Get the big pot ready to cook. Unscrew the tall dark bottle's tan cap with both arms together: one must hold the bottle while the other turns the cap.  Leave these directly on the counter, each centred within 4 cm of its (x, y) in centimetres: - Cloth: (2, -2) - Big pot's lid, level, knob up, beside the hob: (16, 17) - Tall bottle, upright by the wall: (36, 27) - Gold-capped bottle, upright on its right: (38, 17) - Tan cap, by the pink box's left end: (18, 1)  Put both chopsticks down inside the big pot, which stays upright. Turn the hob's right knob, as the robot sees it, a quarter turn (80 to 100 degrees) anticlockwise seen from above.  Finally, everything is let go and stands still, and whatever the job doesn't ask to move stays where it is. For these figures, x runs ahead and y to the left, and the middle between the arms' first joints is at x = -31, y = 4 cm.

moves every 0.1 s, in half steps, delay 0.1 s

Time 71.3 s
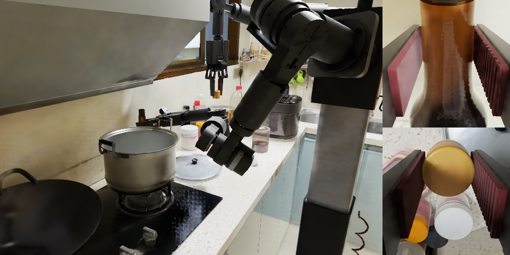C518 R527559549500600500416500446032e592479593 L444588539412524540541500591034e513566423

hold
hold
L500512500
L500524500
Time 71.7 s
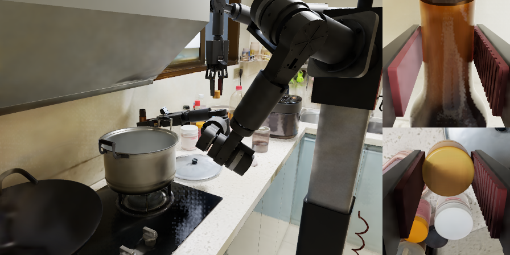C518 R527559549500600500416500446032e592479593 L444589539412524540541500591034e513566423

L500524500
L500518500
L500516500
L500508500500500500516
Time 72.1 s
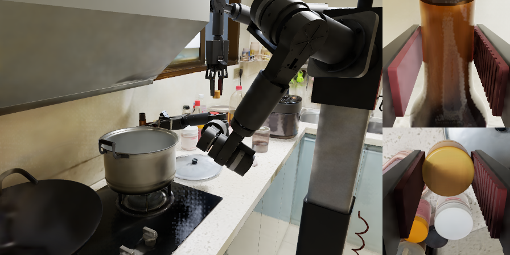C518 R527559549500600500416500446032e592479593 L444593539412524540541500591034e514566423

L500502500500500500516
L500500500500500500515
L501504498500500500507
L501504498
